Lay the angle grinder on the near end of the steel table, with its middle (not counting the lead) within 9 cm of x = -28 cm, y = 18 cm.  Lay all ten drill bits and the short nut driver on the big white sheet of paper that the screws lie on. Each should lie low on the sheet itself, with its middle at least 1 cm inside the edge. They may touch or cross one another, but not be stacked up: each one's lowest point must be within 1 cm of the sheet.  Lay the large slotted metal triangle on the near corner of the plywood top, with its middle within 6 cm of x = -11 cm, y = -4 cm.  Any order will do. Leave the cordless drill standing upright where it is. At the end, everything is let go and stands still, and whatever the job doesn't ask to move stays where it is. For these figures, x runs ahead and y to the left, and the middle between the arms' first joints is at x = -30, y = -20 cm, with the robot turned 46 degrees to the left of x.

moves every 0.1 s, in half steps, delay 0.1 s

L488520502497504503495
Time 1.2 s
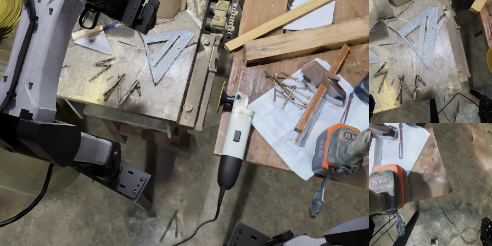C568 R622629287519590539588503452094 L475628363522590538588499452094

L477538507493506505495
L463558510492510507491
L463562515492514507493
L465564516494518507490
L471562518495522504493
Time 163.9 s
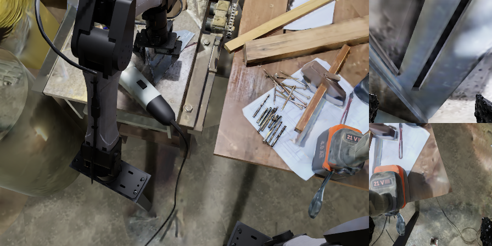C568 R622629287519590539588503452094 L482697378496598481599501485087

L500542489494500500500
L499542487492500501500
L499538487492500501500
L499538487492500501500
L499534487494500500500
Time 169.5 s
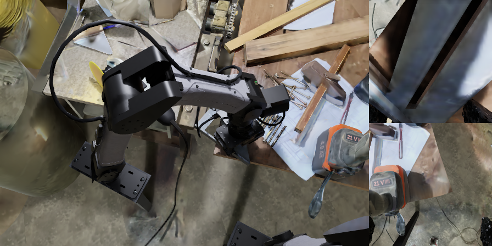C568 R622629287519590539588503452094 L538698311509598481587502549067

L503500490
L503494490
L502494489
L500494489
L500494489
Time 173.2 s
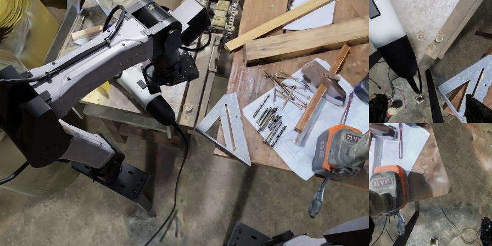C568 R622629287519590539588503452094 L493663342507599513595489531070

L422492552517524511495
L422492554517524511500
L426490557519524510495
L427488561521524509500
L430486564522524507495
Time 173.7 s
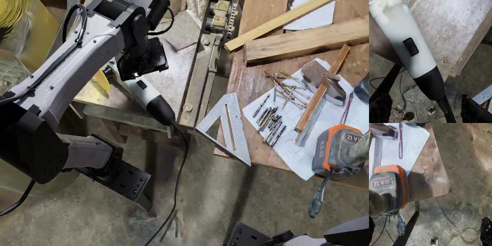C568 R622629287519590539588503452094 L477661349504598518597492524063

L432486567524524506500
L435484570526526505495
L439484569525528503500
L440482571527528502495
L440482573526528501500
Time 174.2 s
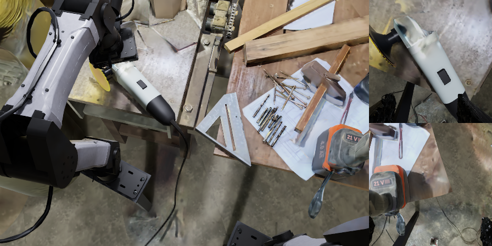C568 R622629287519590539588503452094 L460660358501596527598494517056

L441482575526528501495
L443482578527528502500
L443482585527528502495
L441480592529528502500
L439474597531526503495
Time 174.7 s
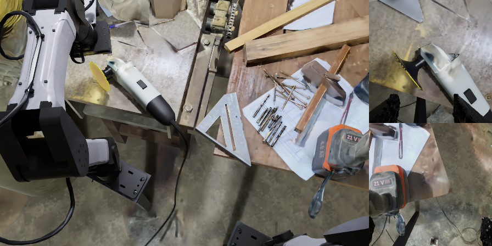C568 R622629287519590539588503452094 L446660365503594533599494509049

L437468604534526504500
L440466609536526503495
L438468612536524503500
L439470614536524505495
L442470615536524505500
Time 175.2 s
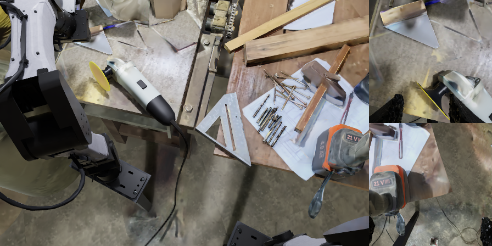C568 R622629287519590539588503452094 L434660376506591541600493500042

L443472617536524505496
L444472614534522506500
L457472594530518505500
L461472586530516505500
L463472581528516506500
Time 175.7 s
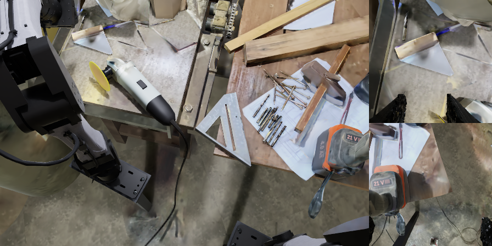C568 R622629287519590539588503452094 L426660390509587549599494491038

L458476581528514506500
L461478575526512505500
L466478567524510506494
L469476564523510504494
L470476561523510504500
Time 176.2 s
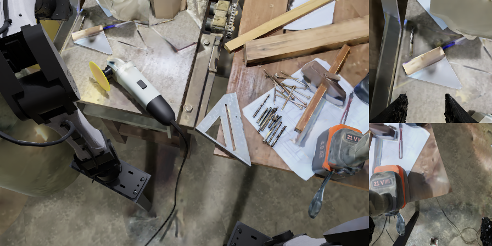C568 R622629287519590539588503452094 L422660396511584553599496487035

L471478558521510505500
L471480557521508505500
L472480556521508505500
L473480551519508505500
L475480546519506504500
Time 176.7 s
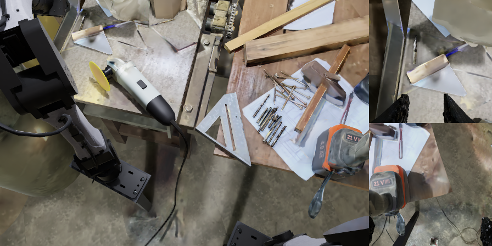C568 R622629287519590539588503452094 L420660400512583555599496485033

L478480543519506504500
L479480540517506504500
L479482540517506504500
L481482540517506504500
L483484533514504503500
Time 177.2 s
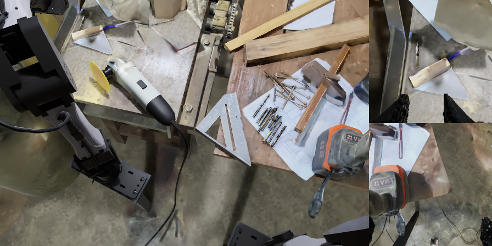C568 R622629287519590539588503452094 L418659402512581557599497483033

L490488523510504503500
L495490515507502502500
L498496507
hold
L501504497
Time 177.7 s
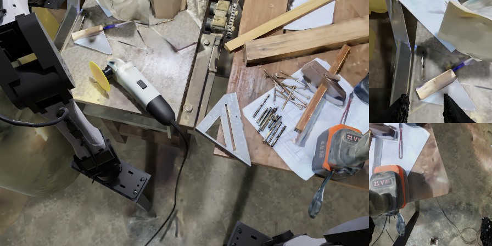C568 R622629287519590539588503452094 L417657406512578561598500481033

L500504496
L500504496
L500504496
L500504496
L500504496
L500504496
L500504496
L501504497
L501504497
L501504497
L501504497
L501504497
L501504497
L501504497
L498528505491500499500
L494552513485498499500
L489574521478498498500
L482580526477498501500
L484570532477498502500
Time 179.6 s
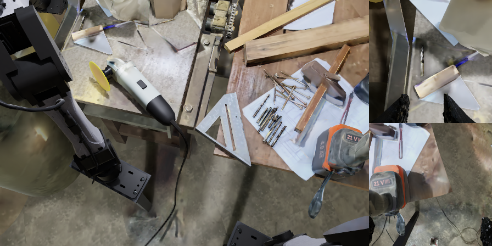C568 R622629287519590539588503452094 L415666407513582555598496482033

L487564533480498504500
L496562538478500504500
L504564537477500502500
L508544527482500503500
L511538522481498501500
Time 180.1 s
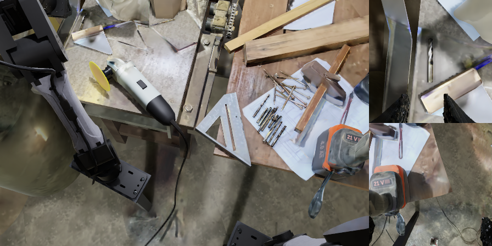C568 R622629287519590539588503452094 L413681414513589544598494483033

L511530522483498500500
L510530526484498502500
L515532518483498500500
L517530511483498500500
L514522509486498501500
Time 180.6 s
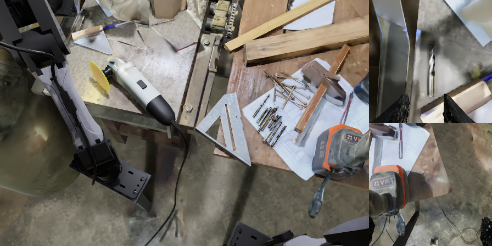C568 R622629287519590539588503452094 L413688419513592538598492484033

L512518508487498501500
L512516508487498501500
L512518508487498501500
L514518508487498501500
L514518503487500501500
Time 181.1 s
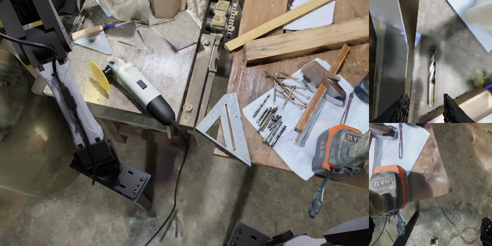C568 R622629287519590539588503452094 L414691422513593535599492485033

L513512501490500502500
L510508498492500501500
L510504498492500501500
L510504498492500501500
L510504498494500500500
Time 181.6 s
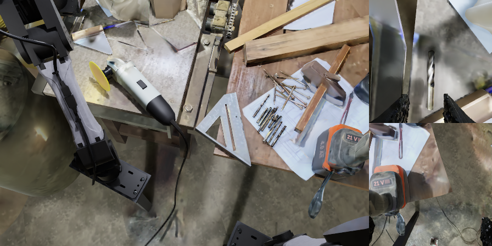C568 R622629287519590539588503452094 L414692422513594533599491485033

L510506498494500500500
L510508498494500500500
L507506497
L503502497
hold
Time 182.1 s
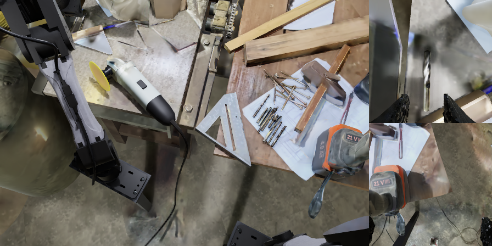C568 R622629287519590539588503452094 L416693422513594530599491485033

hold
hold
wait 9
L500514506501498502492
L502526510501498504492
L503534514
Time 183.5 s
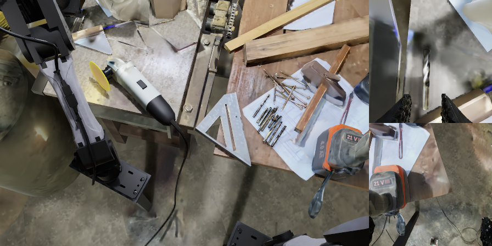C568 R622629287519590539588503452094 L416693422513595530599491486028

L505542513
L507550508
L510554503
L508550503
L508542503
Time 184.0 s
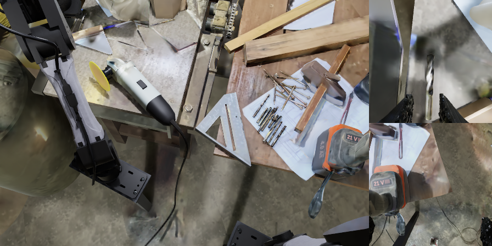C568 R622629287519590539588503452094 L415696423511594531599493487026

L508540505
L510542503
L509542501
L508538499
L508534499
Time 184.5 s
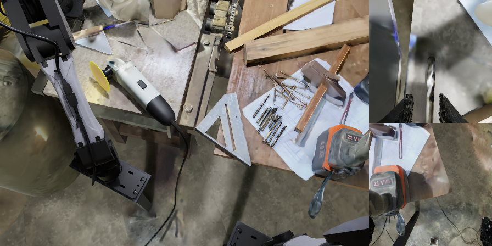C568 R622629287519590539588503452094 L415699423511594531599493487026

L507530502
L506528500
L508528499
L508528499
L508524499
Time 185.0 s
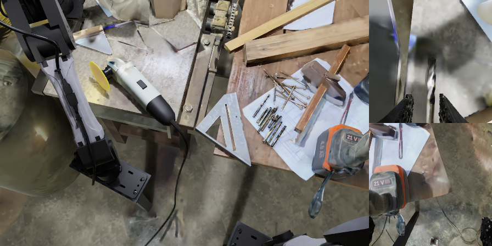C568 R622629287519590539588503452094 L415700424511594531599493487026

L504516500
L501504502
hold
hold
hold
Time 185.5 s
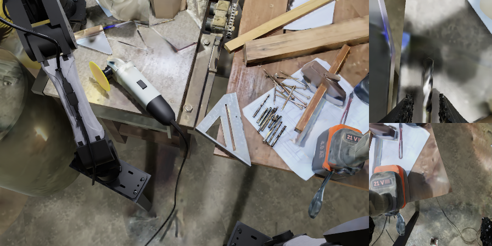C568 R622629287519590539588503452094 L416703424511595530599493486026

hold
L499502498
L499506498
L499506498500500500474
L499506498500500500475
L500506496498500501492
L502506495498500501493
L502506495498500501493
L500506496498500501493
L495476491
L487446490
L490412457
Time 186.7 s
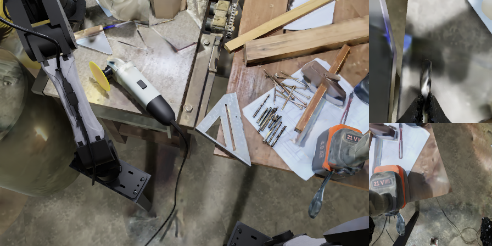C568 R622629287519590539588503452094 L416703424511594531599493486008

L491378428
L500360408
L494374429507502502493
L498386430507502502493
L513418428504504500493
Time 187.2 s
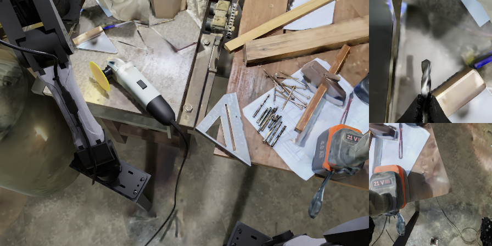C568 R622629287519590539588503452094 L417689413510595530599493487008

L530434413500506500493
L544434421504508500493
L550434431507510502493
L558440441510512503493
L566448449510514503493
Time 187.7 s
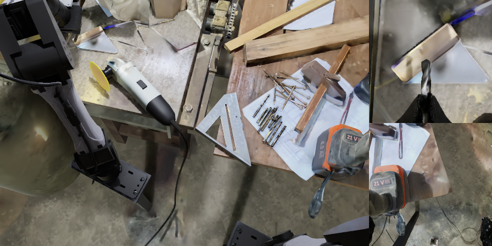C568 R622629287519590539588503452094 L424683397512596526599492486008

L568452450512514504493
L563452452512512504493
L562452454513508506493
L561454457514506503493
L563458458512506504493
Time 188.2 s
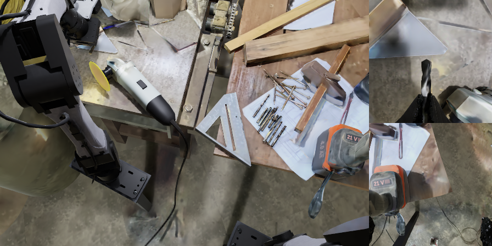C568 R622629287519590539588503452094 L438680385514596525597492477008

L563462458512506504493
L565464462512506504493
L567466463511504502493
L569468467511502502493
L570470471511502502493
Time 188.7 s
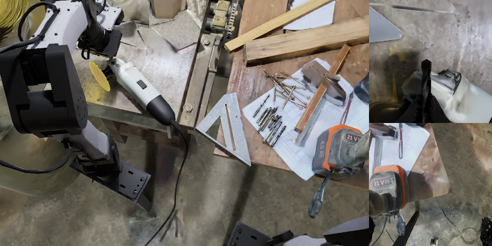C568 R622629287519590539588503452094 L453679375514596525595494470008

L571474472511502502493
L570476477511502500493
L571476479511500500493
L572476481513500499493
L573476482513498499493
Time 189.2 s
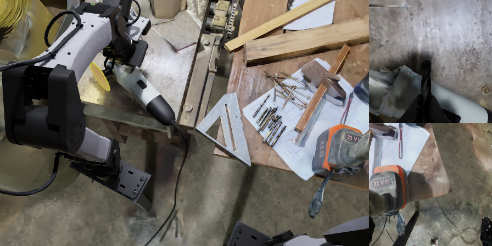C568 R622629287519590539588503452094 L470679368515596524593495463008

L573476482513498499493
L571476485513498499493
L571478485512498498493
L571480485512498498493
L572482487510498498493
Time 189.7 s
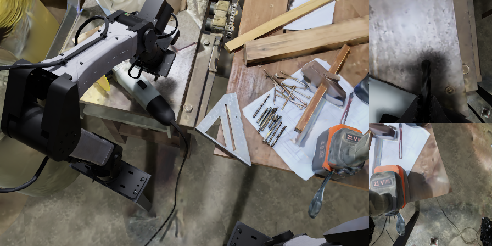C568 R622629287519590539588503452094 L487679361515596524590497457008

L575484488510498498493
L578484491510498498493
L582478496511498496493
L586470501512498493493
L589468502514498492493
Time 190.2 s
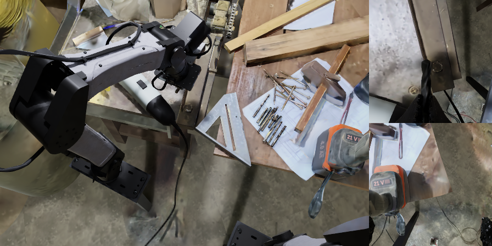C568 R622629287519590539588503452094 L502682354514597522588499452008

L588472500512498493493
L589474497512498493493
L589476497512498493493
L591478497512500493493
L591478497510500492493
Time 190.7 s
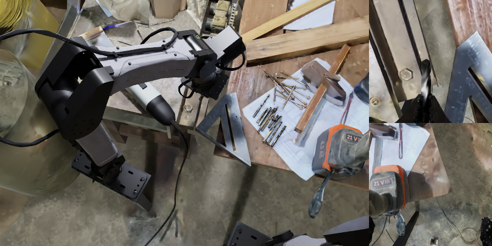C568 R622629287519590539588503452094 L518683349514596523585500448008

L593480496510500492493
L592480494510500492493
L591482490510502492493
L591484490510502494493
L591486490510502494493
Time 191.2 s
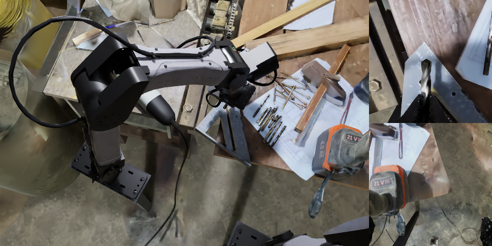C568 R622629287519590539588503452094 L535686343515596523583501444008

L593486490509502495493
L586490490509502495493
L576492492507502495493
L554490494507502497493
L535498501507500497493
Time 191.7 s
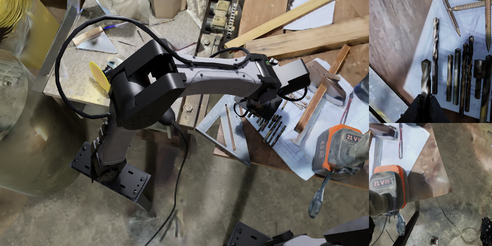C568 R622629287519590539588503452094 L551690338517596524580501440008

L523502508507498497493
L521506511507496495493
L522504513506498493493
L520502512506498493493
L514500509507498495493
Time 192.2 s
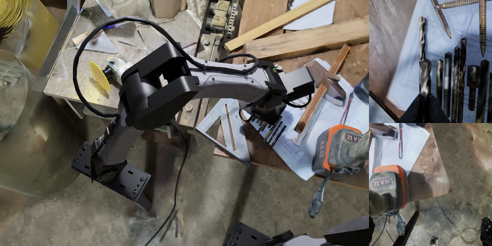C568 R622629287519590539588503452094 L554694338517596524580501440008

L510504509505498496493
L505510507
L503512507
L503510507
L505502509
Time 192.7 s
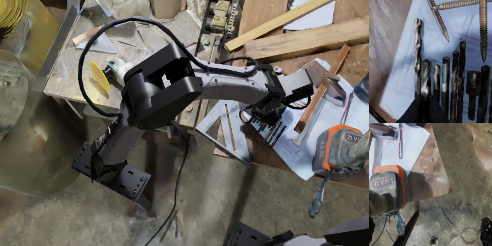C568 R622629287519590539588503452094 L555697338518595524580500440008

L505496509
L505492509
L503492507
L503492507
L503492507
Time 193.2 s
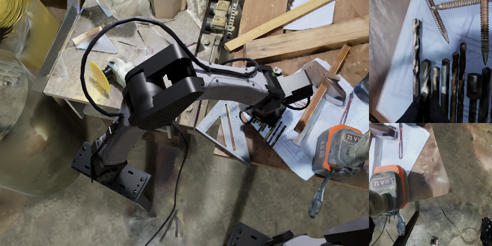C568 R622629287519590539588503452094 L555697338518595525580500440008

L502494506
L502494506
L503494503
L503494501
L503494501
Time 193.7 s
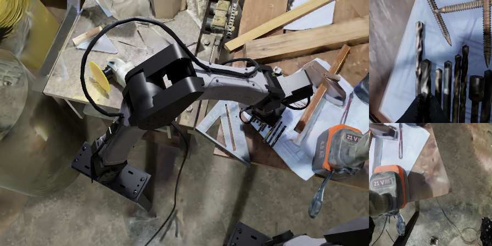C568 R622629287519590539588503452094 L555697339518595526580501440008

L503494501
L503494501
L503494501
L503496501
L503496501
L503496501
L503496501
L503496501
L503496501
L503496501
L503496501
L503496501
L503496501
L503496501
L503496501502500499514
L502496499502500499507
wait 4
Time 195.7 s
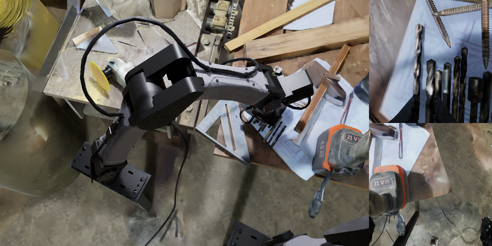C568 R622629287519590539588503452094 L556697339518595527580501441015

hold
L497470499
L493440498
L465430503496496501500
L434430506494490502500
L405450509491484505500
L385478508487482511500
L374500508484480515500
